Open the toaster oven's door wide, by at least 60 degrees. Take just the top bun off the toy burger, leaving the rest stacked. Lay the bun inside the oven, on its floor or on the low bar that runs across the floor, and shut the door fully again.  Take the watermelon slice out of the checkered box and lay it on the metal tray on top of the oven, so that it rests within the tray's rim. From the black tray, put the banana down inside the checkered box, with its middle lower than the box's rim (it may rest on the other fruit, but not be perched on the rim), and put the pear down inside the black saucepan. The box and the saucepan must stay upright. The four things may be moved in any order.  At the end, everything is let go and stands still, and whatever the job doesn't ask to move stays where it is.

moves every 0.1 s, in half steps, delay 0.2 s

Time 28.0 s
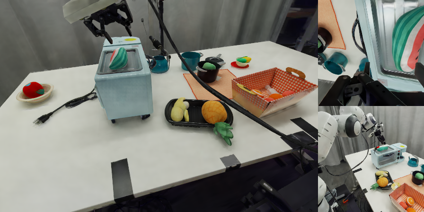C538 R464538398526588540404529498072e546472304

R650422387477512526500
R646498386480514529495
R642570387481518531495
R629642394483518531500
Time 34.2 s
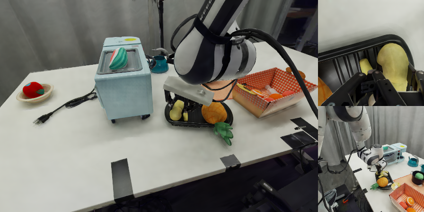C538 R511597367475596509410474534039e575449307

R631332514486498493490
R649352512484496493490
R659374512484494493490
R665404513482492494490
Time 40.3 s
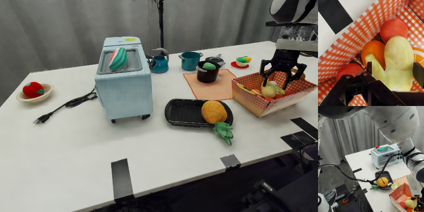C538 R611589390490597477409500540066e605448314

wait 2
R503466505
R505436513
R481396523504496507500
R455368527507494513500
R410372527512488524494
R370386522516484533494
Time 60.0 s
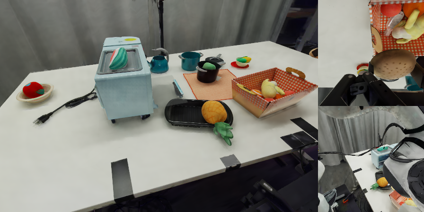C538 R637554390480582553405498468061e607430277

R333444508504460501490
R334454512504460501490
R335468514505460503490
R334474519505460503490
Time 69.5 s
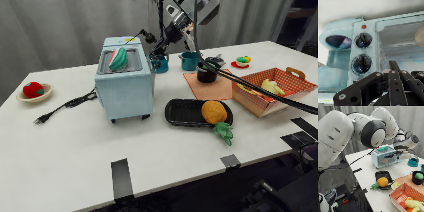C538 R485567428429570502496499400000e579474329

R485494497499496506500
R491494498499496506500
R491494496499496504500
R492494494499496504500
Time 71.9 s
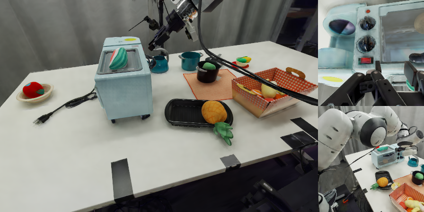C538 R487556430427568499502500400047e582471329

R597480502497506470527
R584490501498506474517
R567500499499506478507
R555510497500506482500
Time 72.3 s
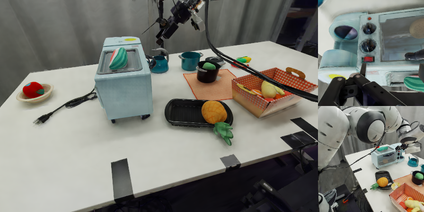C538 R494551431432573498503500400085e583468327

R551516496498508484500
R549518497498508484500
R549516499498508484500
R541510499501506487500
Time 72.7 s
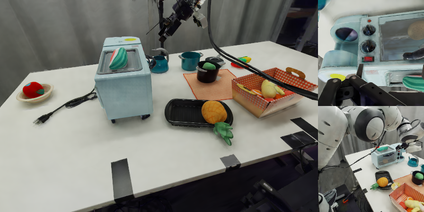C538 R497550431434575498503499400089e583466326

R526504498502504491500
R512500497
hold
R496502501
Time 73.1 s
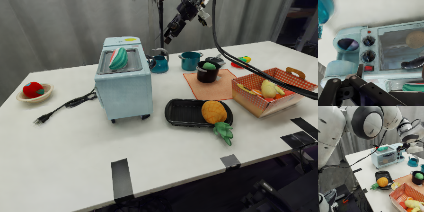C538 R502551431438578499501499400089e584464325

R495504503
R497504505
R497502507
R497502507
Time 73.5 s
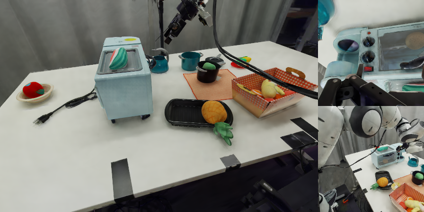C538 R502551430439579500500499400089e584463324

R497502505
R497502505
R497502505
R497502505
R497502505
R497502505
R497500505
R497498505
R497498505
R499498502
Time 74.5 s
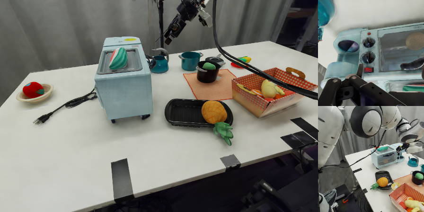C538 R502552430439579500499499400089e584463324

hold
hold
hold
hold
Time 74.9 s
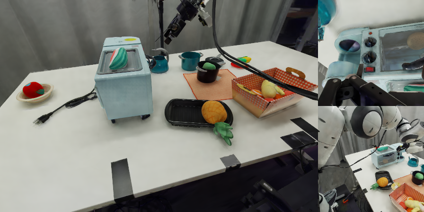C538 R502551431439579500499500400089e583464324

done
